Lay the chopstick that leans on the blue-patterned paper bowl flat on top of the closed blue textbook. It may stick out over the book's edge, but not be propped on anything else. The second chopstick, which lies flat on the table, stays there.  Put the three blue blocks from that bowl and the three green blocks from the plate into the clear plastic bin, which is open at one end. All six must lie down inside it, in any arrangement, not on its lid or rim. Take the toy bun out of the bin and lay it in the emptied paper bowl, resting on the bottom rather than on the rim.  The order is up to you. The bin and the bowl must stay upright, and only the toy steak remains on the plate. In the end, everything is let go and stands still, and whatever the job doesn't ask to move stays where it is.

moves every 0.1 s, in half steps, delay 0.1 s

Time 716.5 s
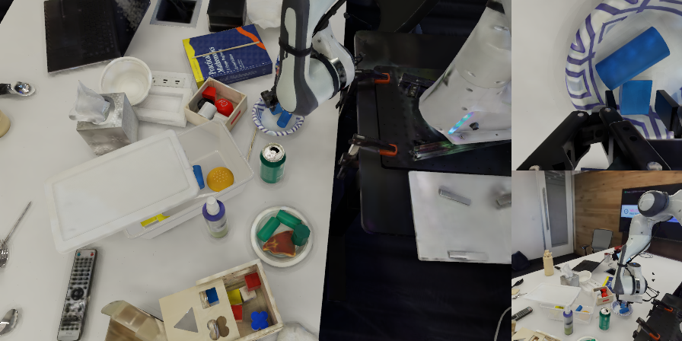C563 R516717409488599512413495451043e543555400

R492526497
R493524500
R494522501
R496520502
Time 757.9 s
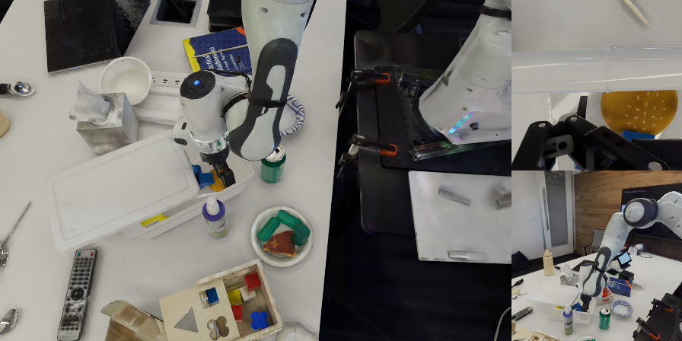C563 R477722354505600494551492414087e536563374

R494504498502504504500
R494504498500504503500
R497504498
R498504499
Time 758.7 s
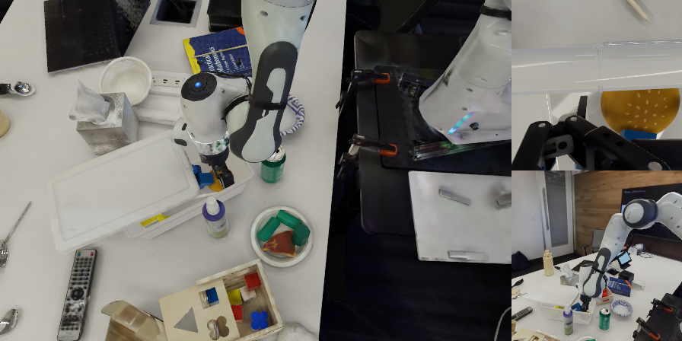C563 R476723353504600494549493413087e536564374

hold
hold
hold
R500498503500500500460
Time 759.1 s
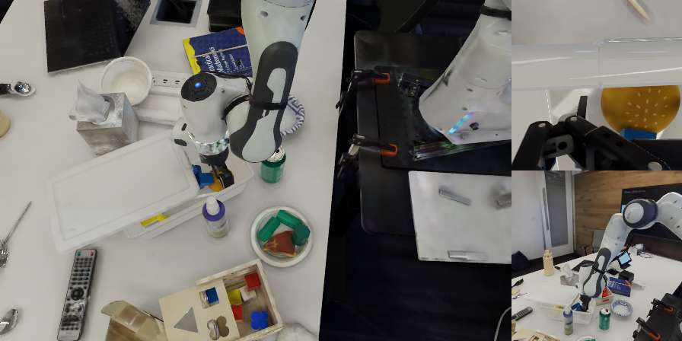C563 R476723353504600495549493413087e536564374

R500498503500500500460
R500498500500500500460
R500498500500500500460
R500500500500500500460
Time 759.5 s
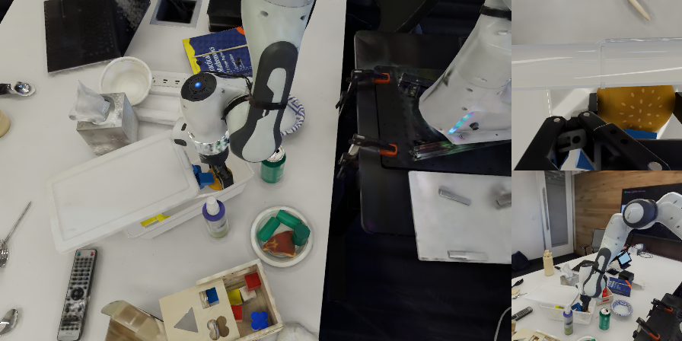C563 R476723353504600495550493413072e536564374

R500500500500500500460
R500500500500500500460
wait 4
R502490501
R500480503
R500460503
R499440504
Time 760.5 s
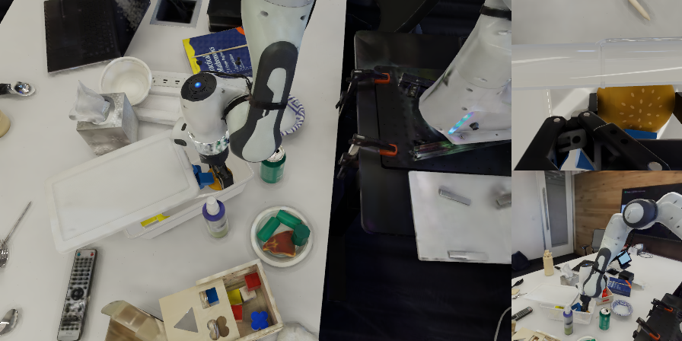C563 R476722353504600495550494413072e536563374

R501418506
R510402507
R519420505
R526440502
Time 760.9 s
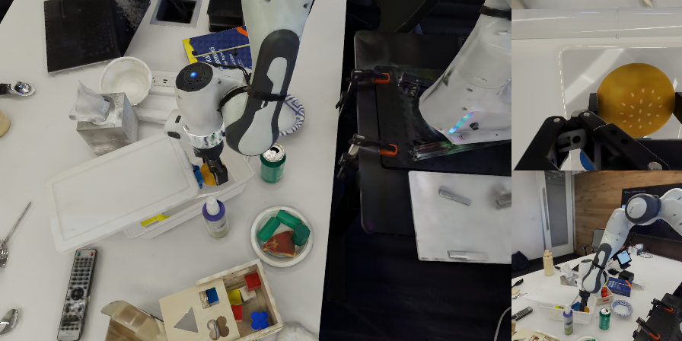C563 R472715354501600495550495413072e538559374

R528464499499500494490
R530480498498500493490
R528486496498500493490
R524486495
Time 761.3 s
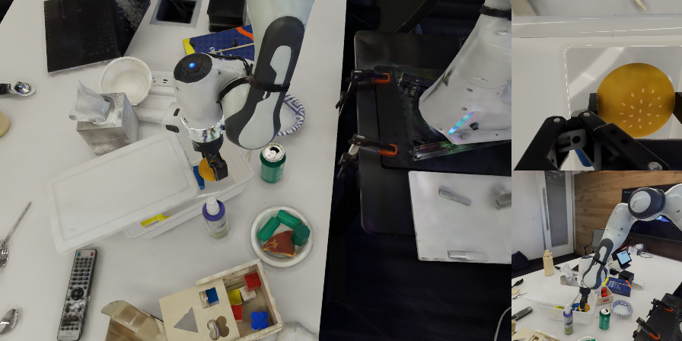C563 R473711354501600495550495413072e540554374

R517484498
R511486499
R506490499
R503496500
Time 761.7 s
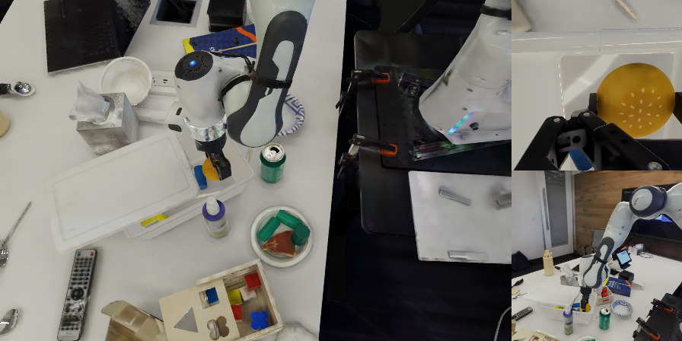C563 R475709354504600495549494413072e540553375

hold
hold
R498504499
R497504500
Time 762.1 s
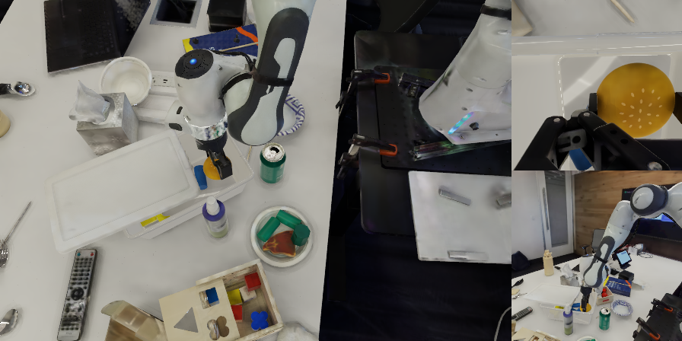C563 R476708354504600495549493413072e541552375

R496504499
R496504499
R496504499
R496504499
R496504499
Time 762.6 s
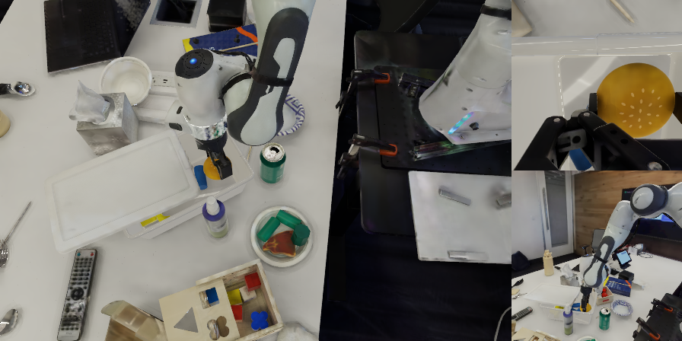C563 R476708354504600494549493413072e541552375

R497484500
R496464502
R497418508503500502490
R499376514508502503490
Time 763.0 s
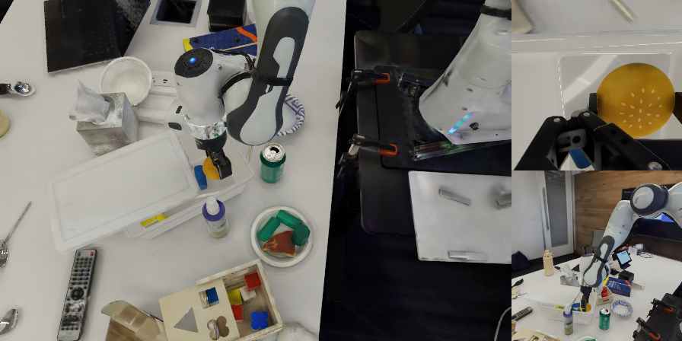C563 R475707354504600494550493413072e542550375

R518348539511502506490
R539336560512502504490
R546376555510502503490
R559418568509502502490
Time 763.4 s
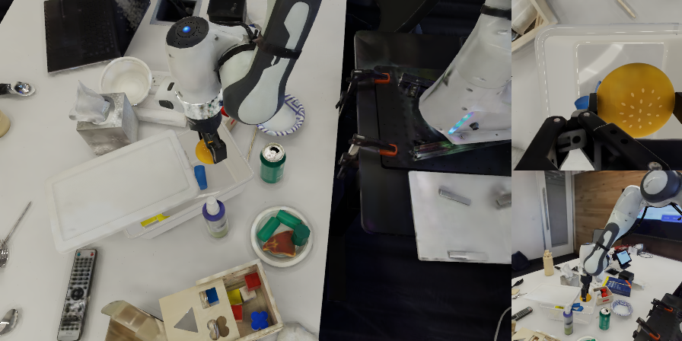C563 R474689358501600497550497413072e549539376

R566458576
R570480584
R567496590
R563504589
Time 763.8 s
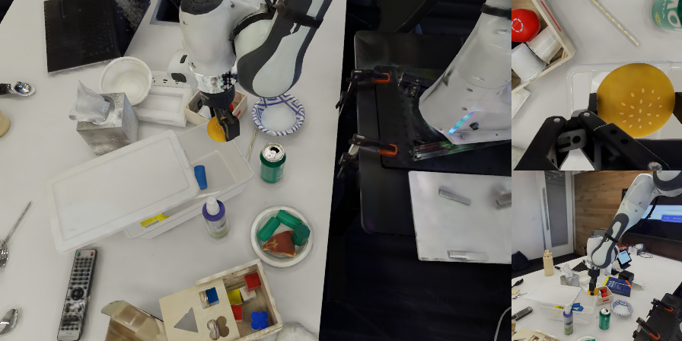C563 R482682368502600500549499413072e557531378

R561510582
R563518576
R562524570
R562526567
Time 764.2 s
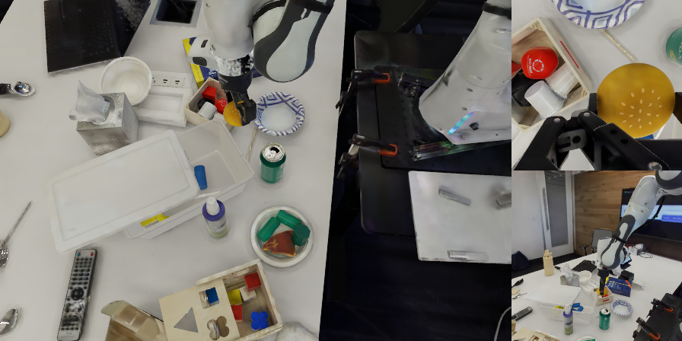C563 R491685380503600499549498413072e559529383

R560534563501498506490
R559540561501498506490
R558546559501498506490
R556556555
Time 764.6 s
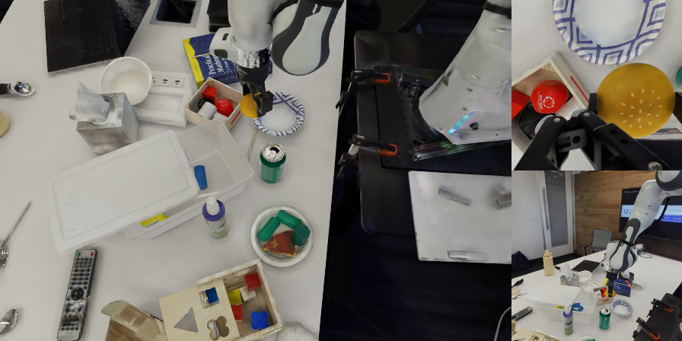C563 R500690390502600499548498412072e559530388

R554564551499498502490
R552568547
R546576542494498501490
R540584540493496502490
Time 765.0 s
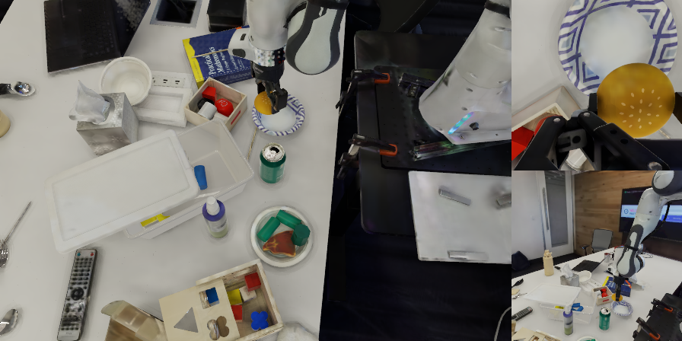C563 R509698397504600498548497412072e557534393

R534584534493496502490
R520568523495498504490
R503564510
R490558500
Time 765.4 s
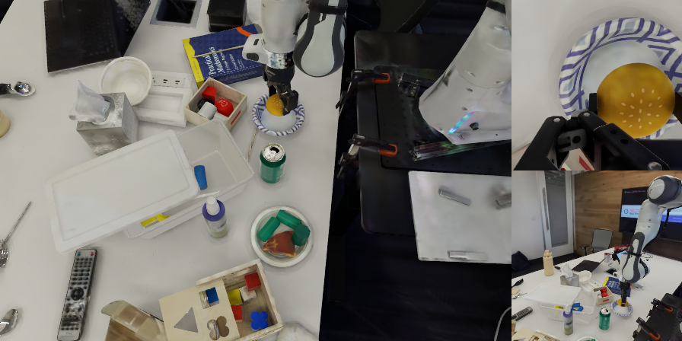C563 R517709403505600495548493413072e553541401

R485554496499498504490
R485550496
R487538497501496506490
R486534499501496506490
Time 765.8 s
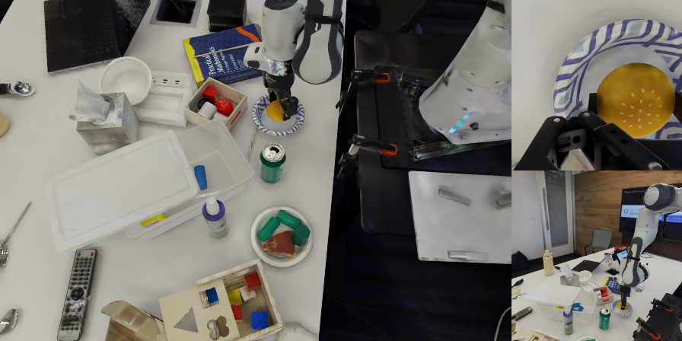C563 R517715402506600494548492412072e550547403

R487530500502496507490
R487528500504498505490
R489526501504498505490
R490526503
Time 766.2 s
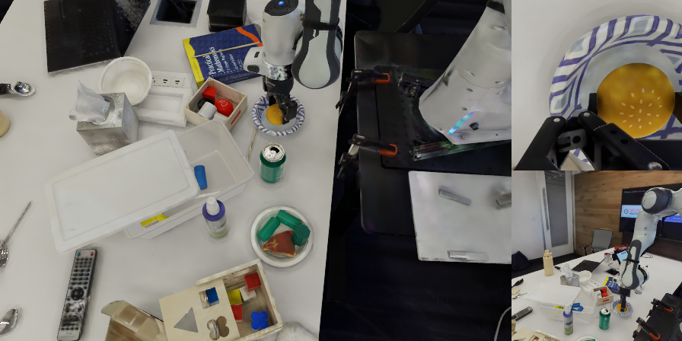C563 R517718402505600493548492413072e548550403

R490526503
R492524504
R491520506
R491514506
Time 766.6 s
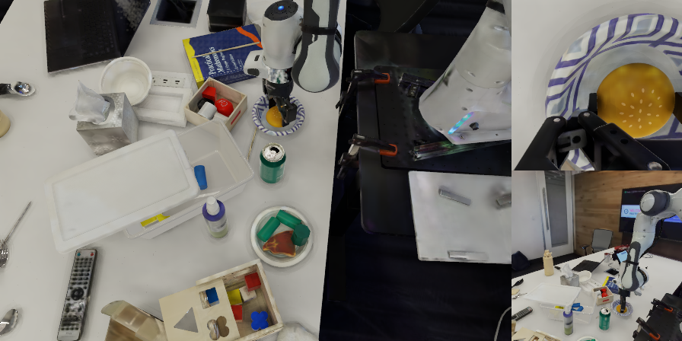C563 R517721401505600494548492413072e546552403

R489510504
R489508504
R490508503
R493508502
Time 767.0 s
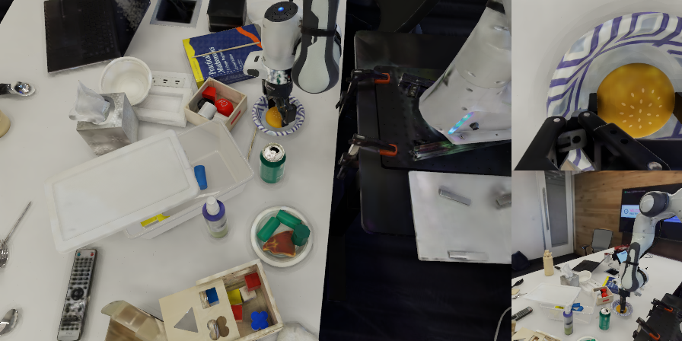C563 R516721402504600494549493413072e546553403

R497506500
hold
hold
hold
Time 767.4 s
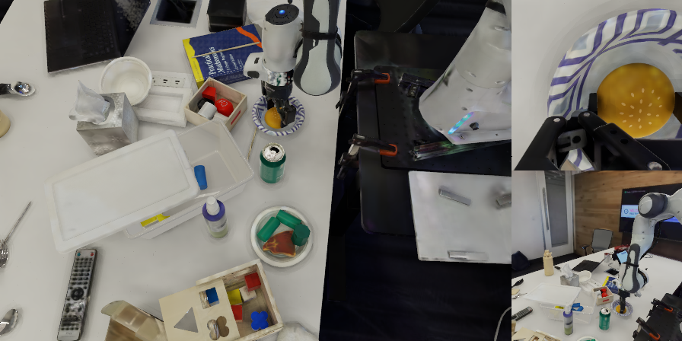C563 R516722402503600495549494413072e545554403

hold
hold
hold
hold
R500498500498500499514
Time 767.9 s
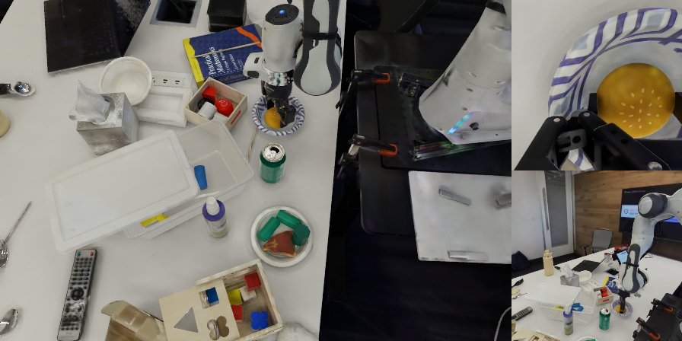C563 R516722402503600495549494413072e545554403

R500498500498500499513
R500496500498500499513
R500496500498500499508
R502484501
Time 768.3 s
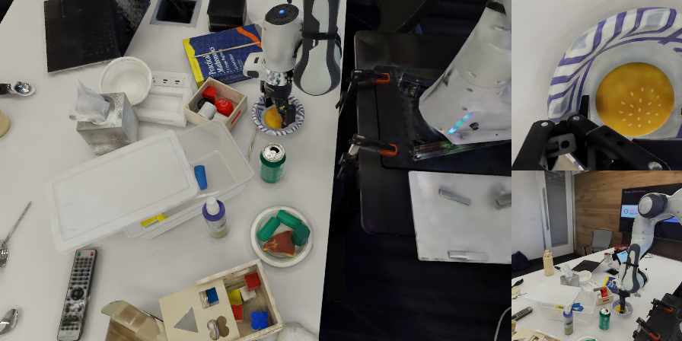C563 R515722402503600495549494413085e545554403

R502472501
R501446496
R504420488
R510392455504492501500
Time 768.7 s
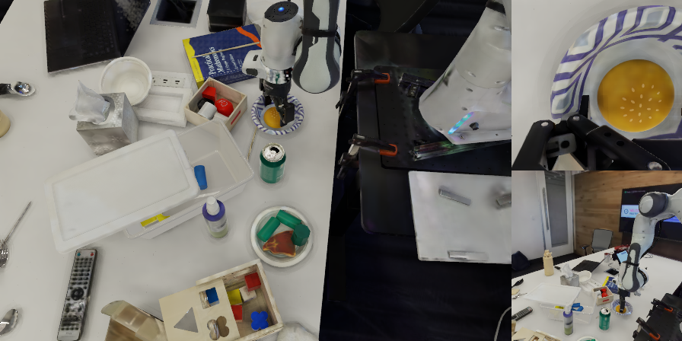C563 R514720403502600495549495413085e546552402

R518370423510484503500
R527364389510476503473
R528394408510482500473
R530398405506480499475
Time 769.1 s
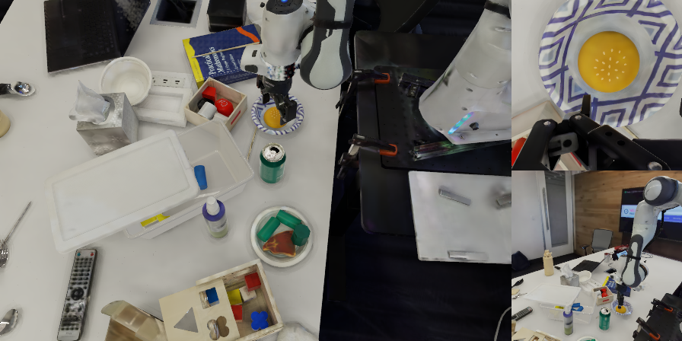C563 R513706393500600498556499417077e551540393

R533404412504480498486
R533404407502476497495
R533412402502476497500
R531422403502476497500
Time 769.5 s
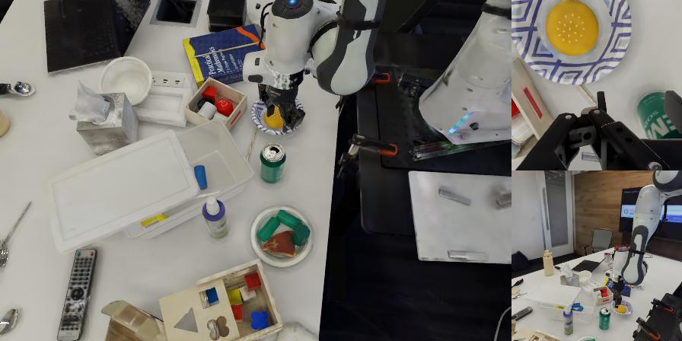C563 R515694378499600499565500424058e559529382

R531434410502478497500
R533450412501480498500
R531460413501480498500
R531468410501480498500
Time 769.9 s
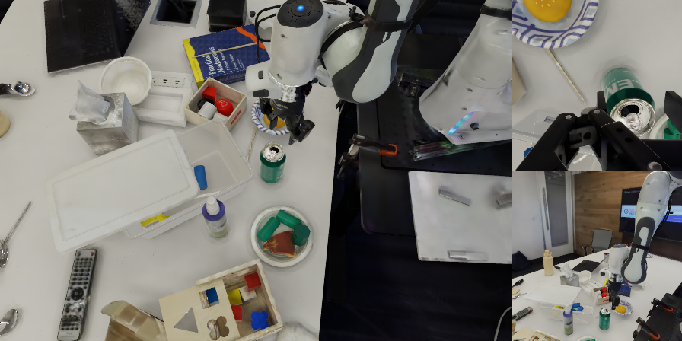C563 R517686363499600500573500432058e567523375

R531480408502480497500
R531490408502480497500
R531498408502478497500
R527510409502480497500
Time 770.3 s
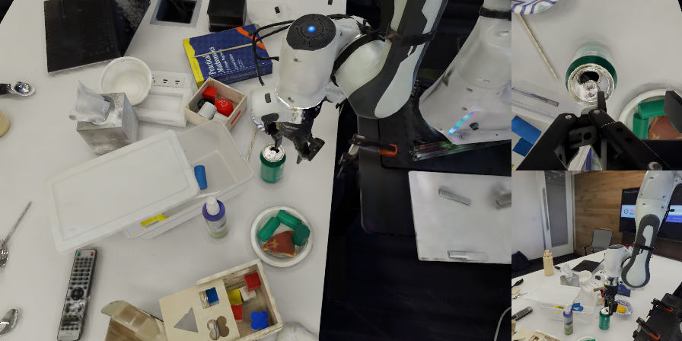C563 R520684349499600499580500440058e570521369

R525520411502480497500
R521530413502480497500
R517544415502482497500
R515554418501482498500
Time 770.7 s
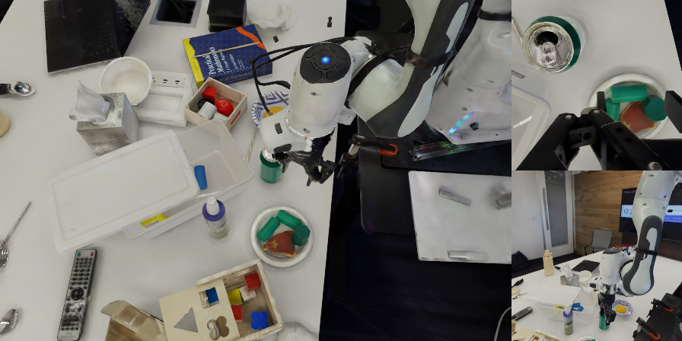C563 R524685335499600500586500449058e569523363

R511560420501484498500
R508564428502484501500
R503564437502488504500
R501560450502490507500
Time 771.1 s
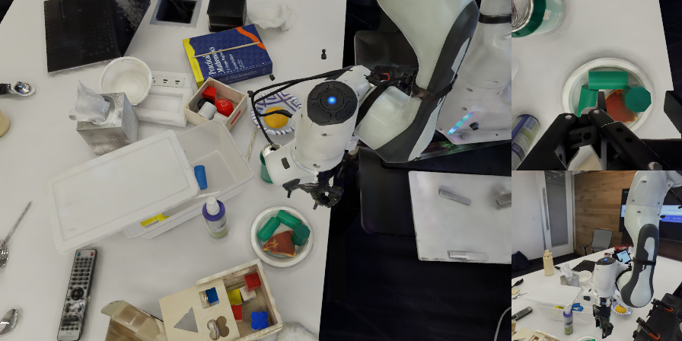C563 R527692323500600500590500457058e566527354

R499552459502492507500
R497544468504492505500
R495536474502494504500
R493528480
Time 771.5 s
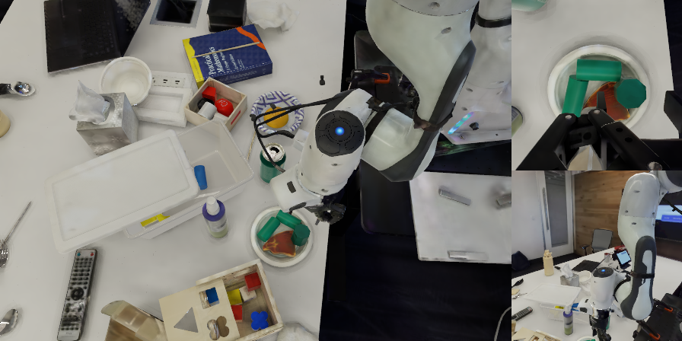C563 R528698317498600502592503461058e564533345

R494526485
R494524491
R496526489
R496526489
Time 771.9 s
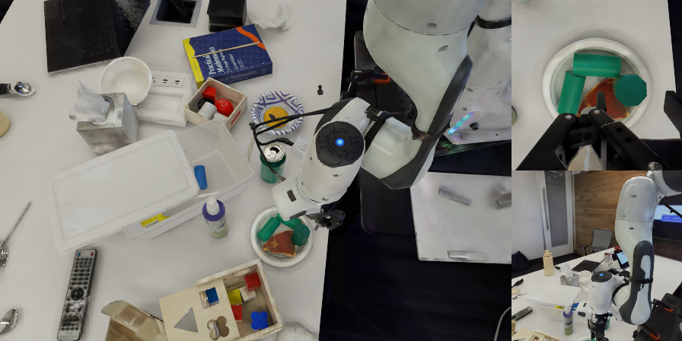C563 R528700315497600502592503462058e563535342

R496524489
R496520492
R496514495
R496510495
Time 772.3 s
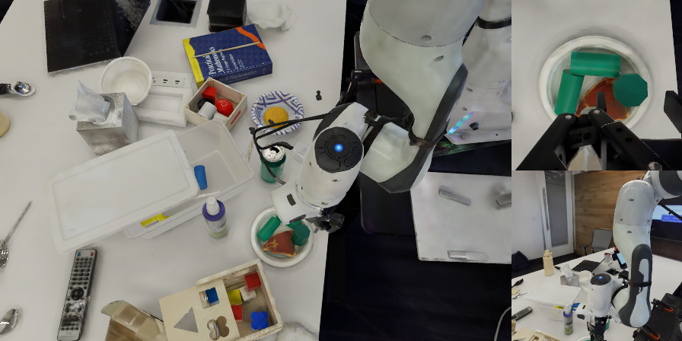C563 R528703314498600502593503462058e562537341

R497508498
R497508498
R500508497
R500506497
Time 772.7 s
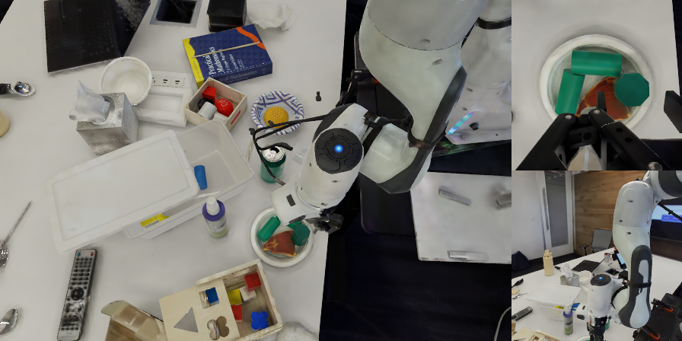C563 R527703314497600502593504462058e562538340

R500504497
hold
hold
hold
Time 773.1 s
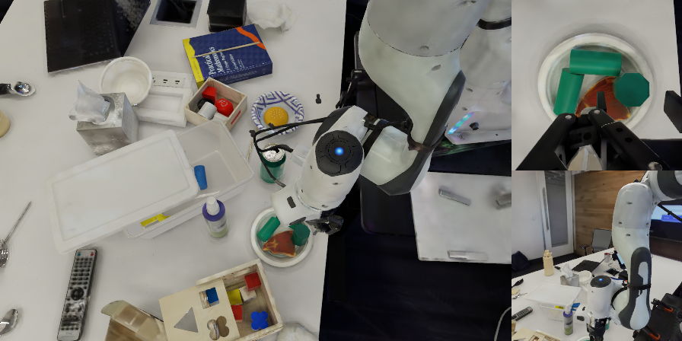C563 R527704314497600502593504462058e561539338

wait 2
R499518494500498500500
R500540487
R499554489
R499564492
R498558496
R496548499
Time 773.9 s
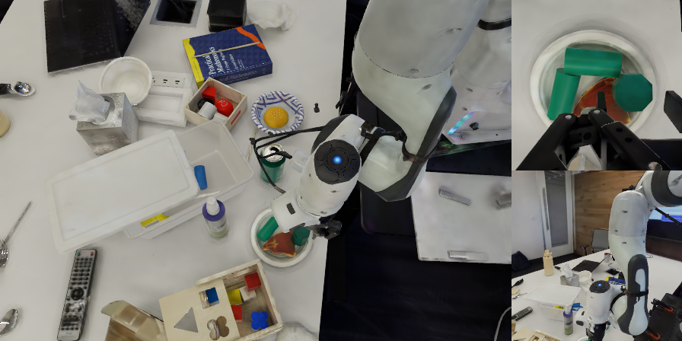C563 R528710313497600502593504463058e559543336

R494534498
R494522498
R495514496
R497508498
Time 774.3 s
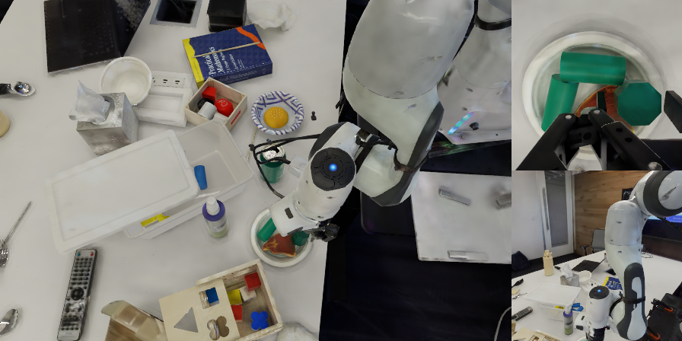C563 R527715313497600502593504463058e557548333

R498504499
R500500497
R500500497500500503460
R500500497500500503460
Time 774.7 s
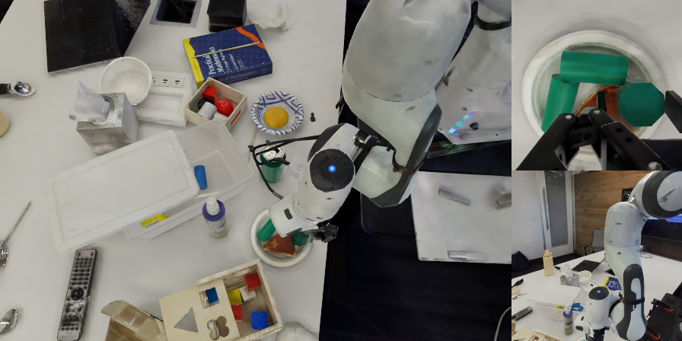C563 R527716313496600502593504463057e557549333

R501500498500500500460
R503500500500500500460
R500500503500500500461
R500500503500500500462
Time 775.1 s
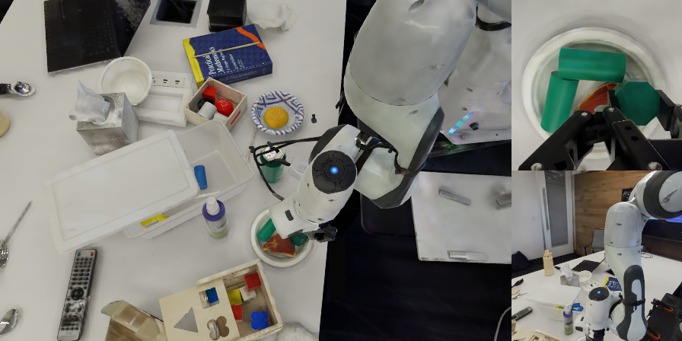C563 R527716312496600502593505463038e557549332

R500500503500500500462
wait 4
R502488501
R502476501
R502448501
R503420502
R481384521498506496490
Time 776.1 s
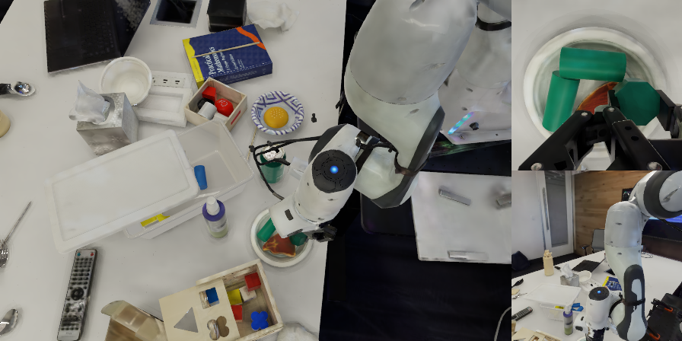C563 R526714312495600502593505463038e558547333

R463356542499512492490
R439346564499522489490
R449376559499516492490
R446384567500520493490
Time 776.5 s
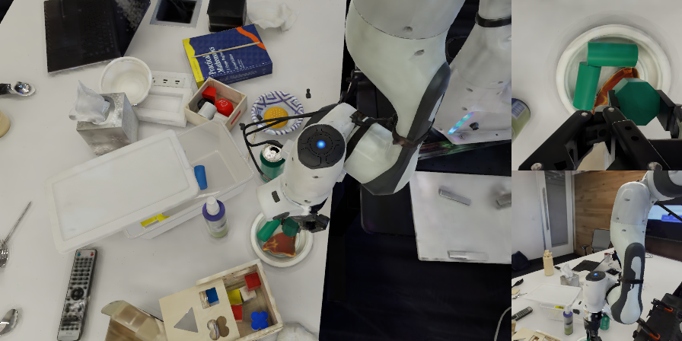C563 R517697317497600500588502453038e560536347

R450400568500524493490
R440404568500530493490
R435420569501530496490
R429436566502528497490
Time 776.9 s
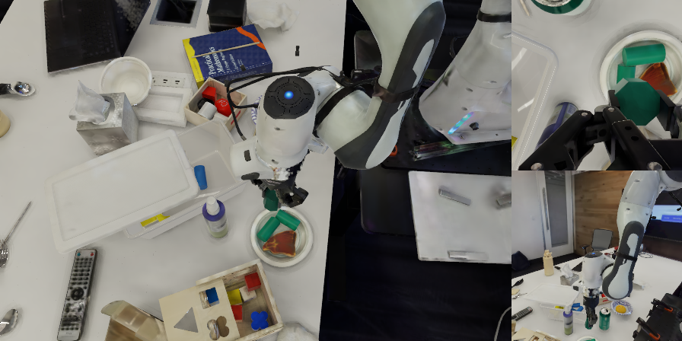C563 R507686327499600499579501439038e563528359

R431452560502524497490
R433476554501524496490
R430494555502524494490
R427510555502524494490
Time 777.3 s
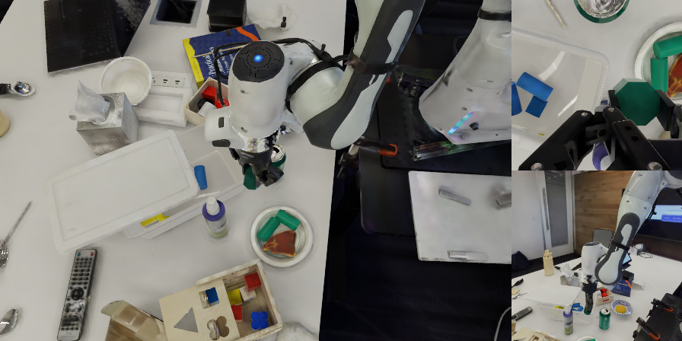C563 R498681335498600500571501430038e563527364

R427530552505524486490
R429546549509526479490
R430554545509526475490
R432566539509524472490
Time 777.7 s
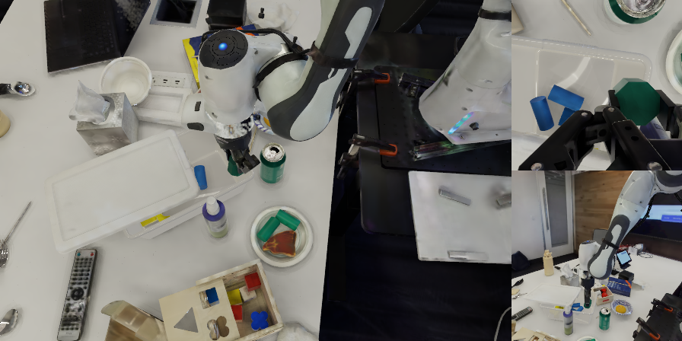C563 R488684344503600502561500421038e558531365

R436574537508522470490
R440578535508522470490
R457588527504516478490
R472588517504510485490
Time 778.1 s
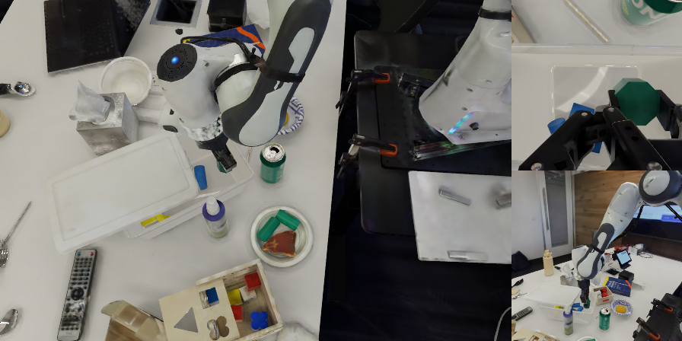C563 R481695351516599505551496414038e548542366

R486584509502504491490
R495568504500502493490
R493550500
R490536500
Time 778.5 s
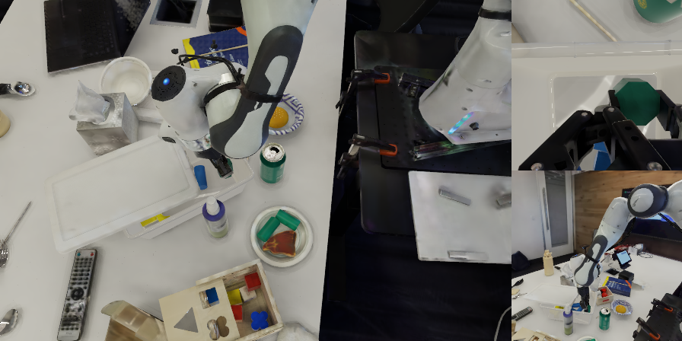C563 R481709353521598506549494413038e541553365

R490526500
R489520501
R489512501
R490510500
